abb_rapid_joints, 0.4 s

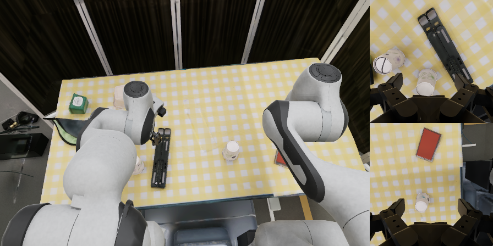R joints -1 -41 -1 -153 0 113 45, 336 -260 313, 2 1 -100, -100 3 -2, 85. L joints 9 -17 -16 -154 0 138 -14, 398 217 185, 1 8 -100, -60 -79 -7, 85. Camera -45 49 1121, 47 1 -88, -2 -100 -2
T_ROB_R: MoveAbsJ [-1.0,-40.8,-0.9,-152.9,0.0,113.2,44.8], vmax, fine, tool0;
T_ROB_R: g_MoveTo 84.9;
T_ROB_L: MoveAbsJ [8.8,-16.7,-15.9,-153.9,-0.1,138.2,-14.2], vmax, fine, tool0;
T_ROB_L: g_MoveTo 84.9;

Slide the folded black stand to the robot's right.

T_ROB_L: MoveAbsJ [13.1,-4.3,-22.8,-153.9,1.0,149.6,-39.9], vmax, fine, tool0;
